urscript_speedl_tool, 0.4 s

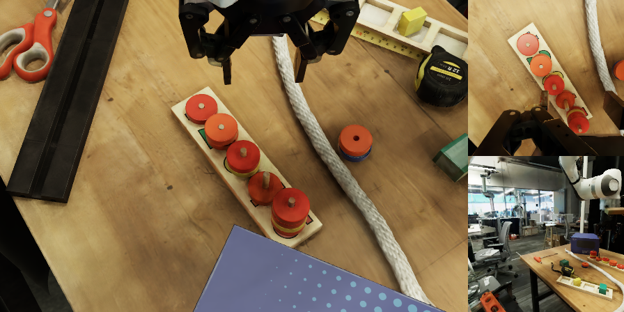R 28 426 315, -1 100 2, 100 1 4, 57. Camera 571, 0 88 47, 100 0 0

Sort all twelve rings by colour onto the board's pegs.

speedl(in_tool([-0.006, -0.015, 0.026, 0.00, 0.00, -0.02]), a=5)
rq_move(77)
